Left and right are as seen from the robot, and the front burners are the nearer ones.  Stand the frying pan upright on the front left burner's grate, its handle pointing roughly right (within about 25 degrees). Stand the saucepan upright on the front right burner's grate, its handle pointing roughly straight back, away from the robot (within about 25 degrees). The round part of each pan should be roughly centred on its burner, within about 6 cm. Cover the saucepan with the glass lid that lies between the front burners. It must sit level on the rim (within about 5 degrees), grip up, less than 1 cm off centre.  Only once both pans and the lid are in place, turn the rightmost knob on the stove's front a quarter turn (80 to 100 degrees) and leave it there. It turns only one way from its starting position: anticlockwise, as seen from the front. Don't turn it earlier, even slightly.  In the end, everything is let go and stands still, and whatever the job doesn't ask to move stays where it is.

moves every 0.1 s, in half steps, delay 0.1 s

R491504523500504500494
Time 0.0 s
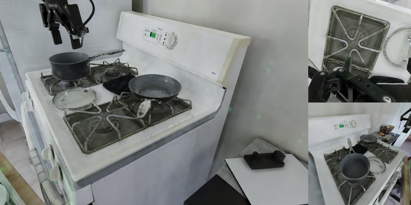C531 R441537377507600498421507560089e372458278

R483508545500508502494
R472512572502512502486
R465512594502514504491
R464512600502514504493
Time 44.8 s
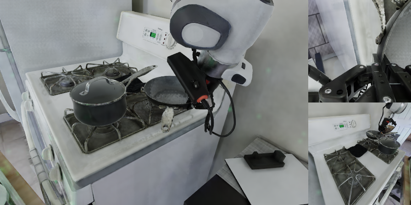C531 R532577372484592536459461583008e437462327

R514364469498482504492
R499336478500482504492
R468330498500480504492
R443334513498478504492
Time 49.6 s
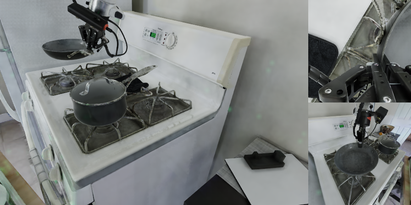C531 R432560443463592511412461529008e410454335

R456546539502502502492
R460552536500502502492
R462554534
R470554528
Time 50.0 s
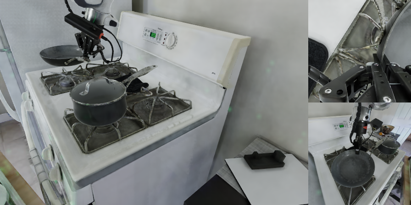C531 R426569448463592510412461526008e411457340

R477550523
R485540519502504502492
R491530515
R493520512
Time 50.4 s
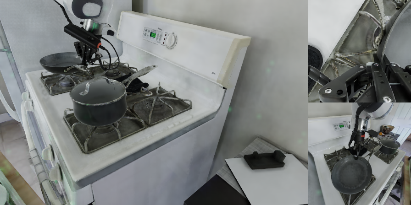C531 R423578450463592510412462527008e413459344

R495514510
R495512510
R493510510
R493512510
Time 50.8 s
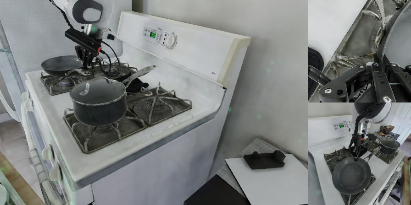C531 R423582450463592510412462527008e414460346

R493512510
R493508510
R492502508504502504537
R492496508504502502537
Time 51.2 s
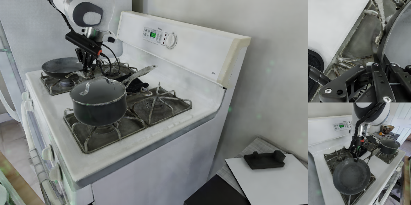C531 R423584450463592510412462527009e414461347

R494496508504500502536
R496498506502500502526
R496498504502500502517
R498500504502500500507
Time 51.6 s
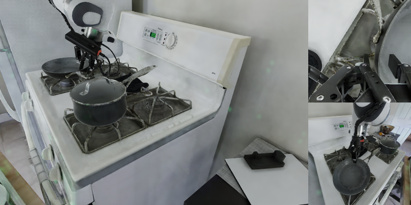C531 R422584451462592511412461527041e414461347

hold
hold
hold
hold
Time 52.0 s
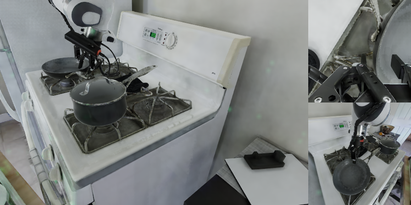C531 R422583452462592511412461527045e414461347

hold
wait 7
R510476495
R522450493
R537410480500502502500
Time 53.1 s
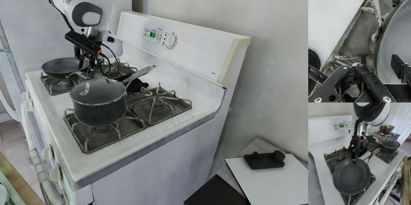C531 R423583451462592512412461527045e414461346

R546374465
R538366430500506506491
R526370400502512508491
R507400385503514510484
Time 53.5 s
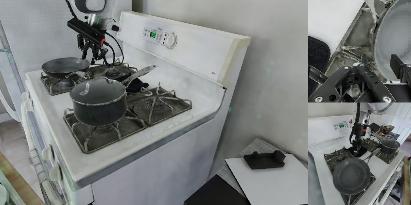C531 R429569448462591515413459529039e412457339

R489428376503516512491
R479446377503514512492
R479464405503510510500
R479464409505510510490
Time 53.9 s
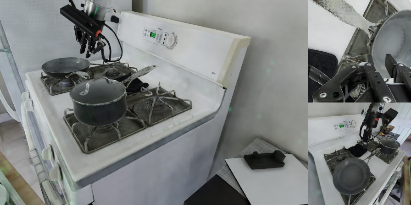C531 R431558434460589520418455535026e405451325

R481460407505512510490
R480456399505514512491
R483460417505510510500
R483460415507512510493
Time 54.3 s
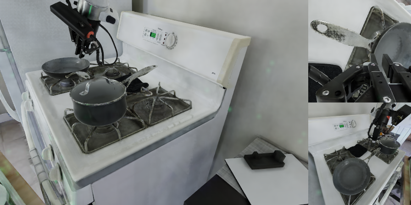C531 R430555422458588524422452539017e399449314

R483460411507512512493
R484460399507514514493
R485466419507510512500
R487468415507512512495
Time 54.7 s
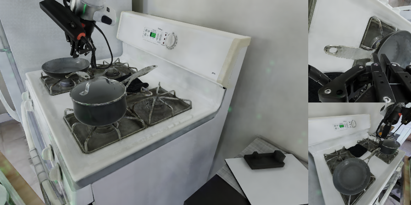C531 R430552411457585529427448544009e392449303

R487470413509512512495
R488472403509514512500
R488474423509510510500
R489476418509512512500
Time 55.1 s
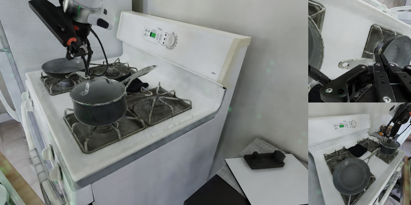C531 R431551399456583534432444547004e385450294

R491480414509512512500
R497484404509514512490
R496484422509510510495
R497488420506510508496
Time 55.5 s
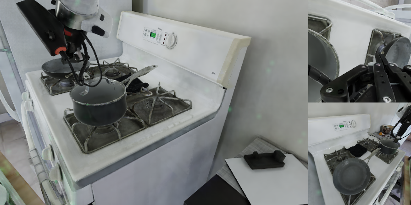C531 R432550388455579541438439550002e378453286

R501494414506510508500
R506500401505512510500
R503496420504508508500
R503498420504508508500
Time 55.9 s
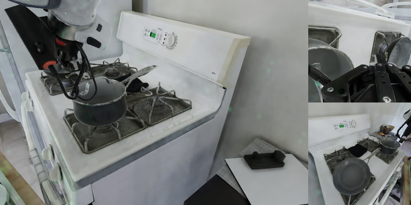C531 R434551376455576547445435552000e372457281

R505502416504508508500
R509506405507510510500
R506502424504508508500
R506502424506508508500e462514506
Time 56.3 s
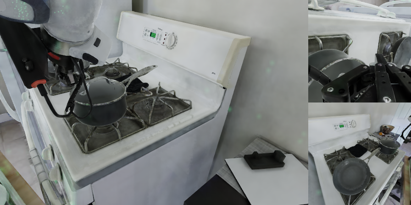C531 R436554365456573551450432554000e367459280

R507502419504510508500e467510512
R511506407505512510500
R508502423504508508500
R508504421505508510500
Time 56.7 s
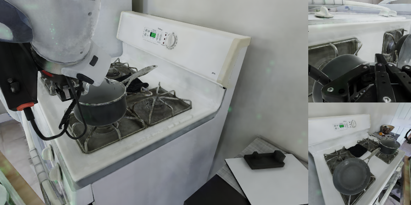C531 R439556354457571556456429555000e364460282

R507508417505508510500
R513512407505510512500
R510508425505508510500
R508520425505506512500
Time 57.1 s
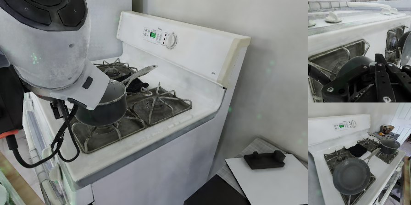C531 R441559344460568561461426556000e363460283

R506532424503506512500
R507544413503506512500
R506534430501504512500
R506548438499504510500
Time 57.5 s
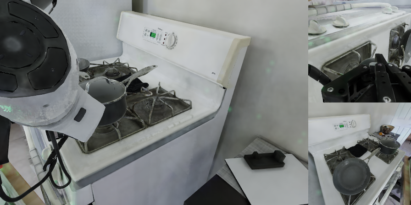C531 R441564335460564566467423555000e366457285

R505562442498502508500
R505578442496502506500
R503564450496500504500
R496572458496498504500
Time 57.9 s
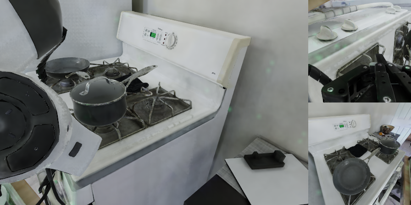C531 R442572330461562568470422554000e375454287

R494572466496496504500
R492574472496498504500
R495568478
R499552484
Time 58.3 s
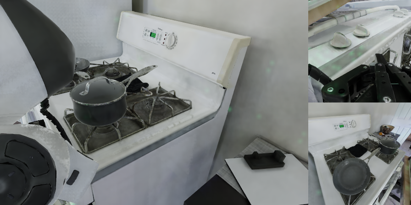C531 R440582326460562567470422555000e386451289

R501544486
R505536486
R507530486
R509526487
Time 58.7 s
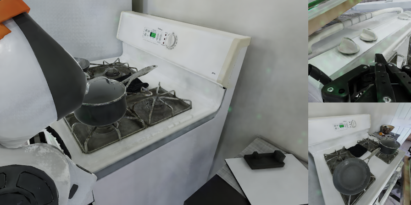C531 R438588325459562567471422555000e395450291

R509524487
R511522487
R511522487
R513518487
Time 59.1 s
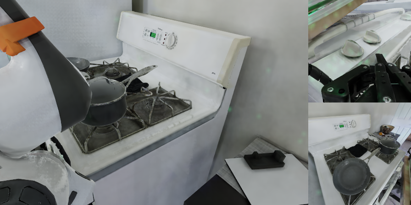C531 R437592325459562567471422555000e401450293

R513512487
R515506487
R519502487
R521500489
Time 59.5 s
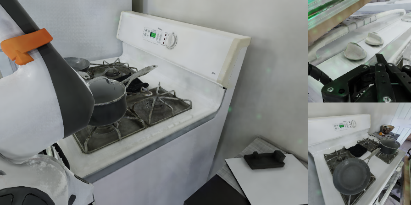C531 R436594325459562567471422555000e404450295

R521500489
R516500491
R510500493
R504500498
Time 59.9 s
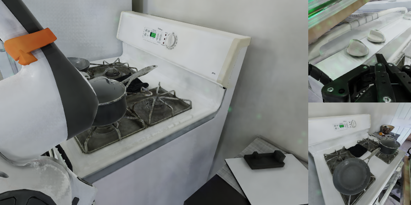C531 R439594323460563567471422556000e405450295

R500498500
R498498502
R496496502
R498496502
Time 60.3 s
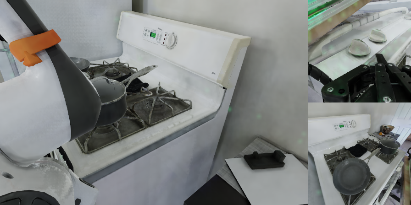C531 R439594323459563566471422556000e406450295

R498496502
R498496502
R498496502
R498496502
R498496502
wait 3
R496520506
R491542513
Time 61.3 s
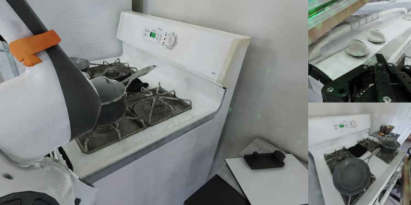C531 R439594323459562567471422556000e408450296

R483566515
R473590514494496502500
R465594510490494503500
R462590508488492503500
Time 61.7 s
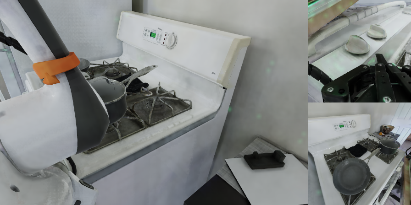C531 R439599328462560571472420553000e416451301

R464566506488492503500
R470544506488494503500
R476528507490496501500
R481518511492496498500
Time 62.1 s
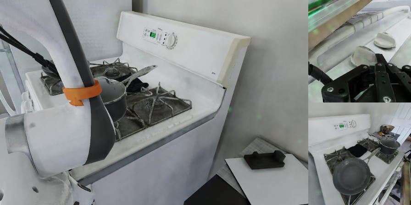C531 R434606331459560569473420553000e427454310

R477514513492498496500
R473514516492498496500
R471514518492498496500
R471514520494498496500
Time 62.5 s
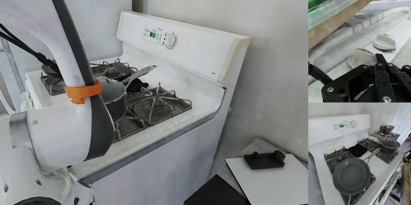C531 R433607333459560568472420554000e427454311

R477512515494498496500
R479516511494498496500
R478518509494500496500
R480518507494500496500
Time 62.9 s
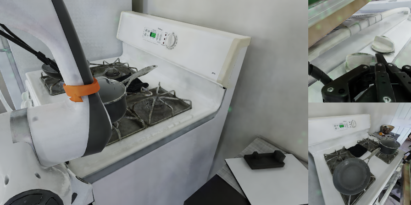C531 R431607336459560569472420553000e427454312

R478520505492498496500
R476524503492498498500
R478522501492498498500
R480522495492496498500
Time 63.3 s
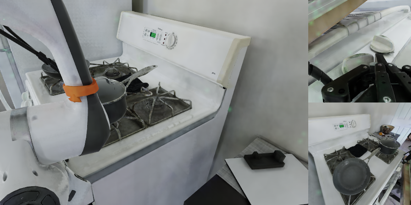C531 R430608338460560569472420553000e427454312

R481522491490496499500
R483520489490496499500
R485520489490496499500
R485520489490498499500
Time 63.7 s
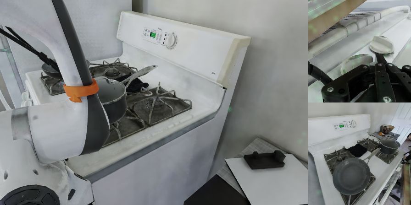C531 R429608338460560569472420553000e427454313

R485516491492498498500
R490510495
R494504498
hold
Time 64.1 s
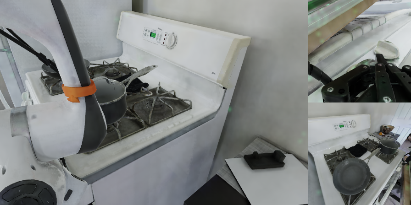C531 R428610337459563566471422556000e427454313

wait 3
R511480489
R521460481
R543432453502500500536
R566406434502504500536
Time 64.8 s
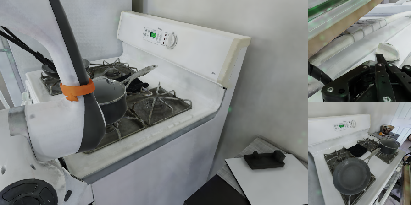C531 R427610336458563565470423556000e427454313

R576400434504508498540
R571400442506510498540
R544424465506506500540
R521448481504504504540
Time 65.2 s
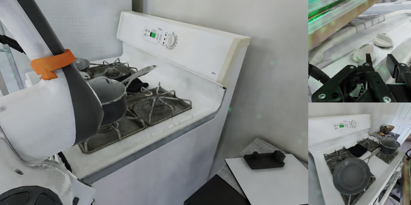C531 R437599325460565565469424557035e412450299

R504468492502500506540
R494478492502498508539
R491480490500498508530
R493482490500498508520
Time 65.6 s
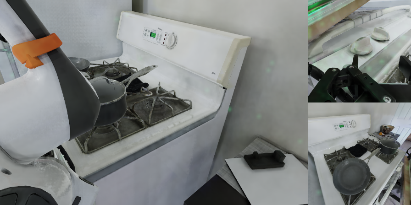C531 R439596324461564566469423556072e407450296

R497484490500500506511
R502486494
R502490496
R502494500
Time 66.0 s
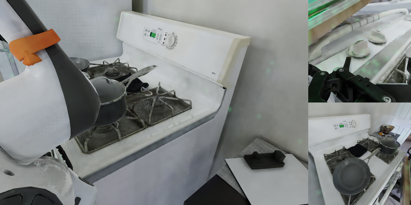C531 R439594323459563566471423556088e406450295

hold
hold
hold
hold
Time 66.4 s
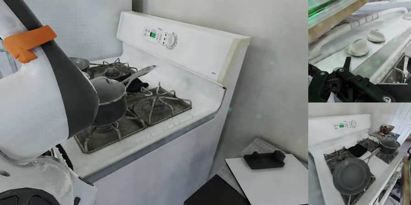C531 R439594323459563566471422556088e405450295

hold
hold
hold
hold
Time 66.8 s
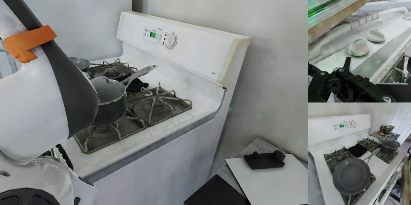C531 R439594323459563566471422556088e405450295

hold
hold
hold
hold
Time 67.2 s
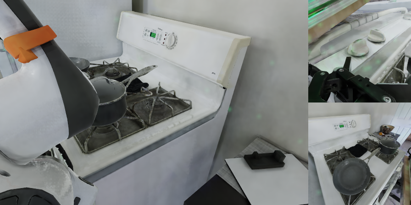C531 R439594323459563566471422556088e405450295

hold
hold
hold
hold
